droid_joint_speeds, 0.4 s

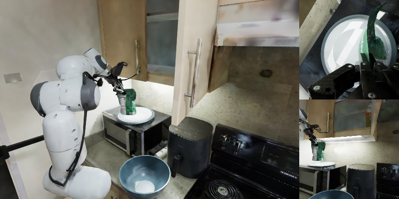R joints 27 -7 13 -101 -34 109 -68, 534 282 502, 54 -25 -81, -79 -50 -37, 6. Camera -225 -515 836, 75 57 -33, 61 -79 0

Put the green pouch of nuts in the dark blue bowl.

[-0.07, -0.41, -0.04, -0.31, 0.14, -0.56, 0.51, 1.00]
